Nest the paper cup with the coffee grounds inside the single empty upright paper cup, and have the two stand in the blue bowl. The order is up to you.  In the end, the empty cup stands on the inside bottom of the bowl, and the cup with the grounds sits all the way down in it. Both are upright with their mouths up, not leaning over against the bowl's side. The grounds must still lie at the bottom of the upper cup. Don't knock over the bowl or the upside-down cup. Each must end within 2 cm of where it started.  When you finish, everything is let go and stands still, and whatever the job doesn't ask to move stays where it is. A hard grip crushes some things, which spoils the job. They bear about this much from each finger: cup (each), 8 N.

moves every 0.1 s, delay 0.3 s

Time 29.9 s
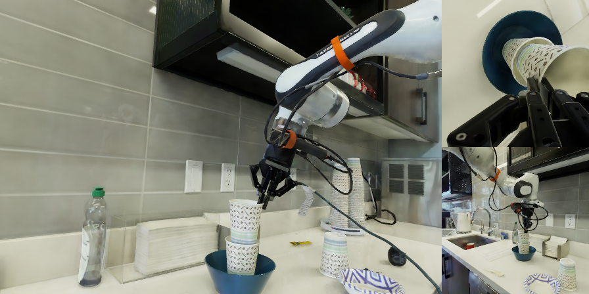C496 R526527417471596497405471490004e615438323

R494521503499498503496
R494518503499498503496
R493516503499498503496
R493514503499498503496
R493513503499499503496
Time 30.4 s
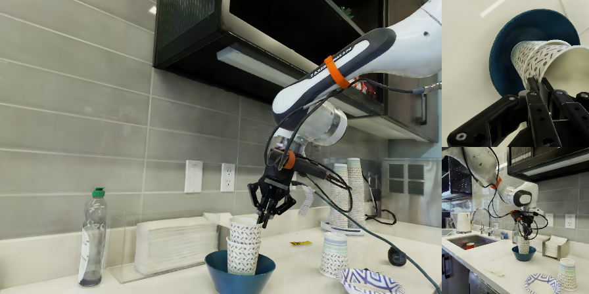C496 R527537417472596497404472490004e613440325

R493513503499499503496
R494513503499499503496
R494513503499498503496
R494510503499498503496
R494507503499498503496
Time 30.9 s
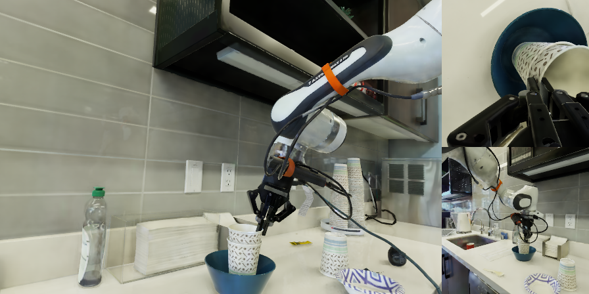C496 R527541417473596498404472489004e612441326

R493504503499499503496
R493503503498499503496
R493503503498499503496
R495503503499499503496
R496502504
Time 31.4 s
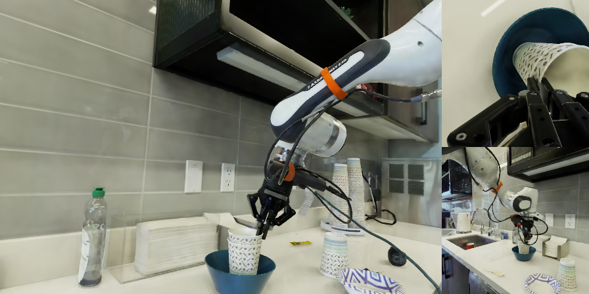C496 R527543417472596498405472489004e611441327

R498501505
R499499504
R499499503
hold
hold
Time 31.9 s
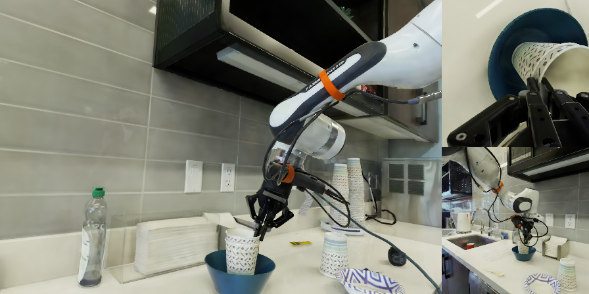C496 R525544417470595496405470488004e611442327

hold
R501500498
R501500498
R501500498
R501500498
R501500498
R501500498
R501500498499500500527
R501500498499500500527
R501500498499500500525
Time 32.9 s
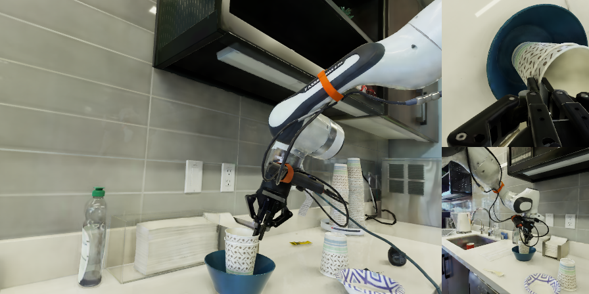C496 R525544418469595497406469488004e610442328

R501500499500500499517
R501499499500500500509
hold
hold
hold
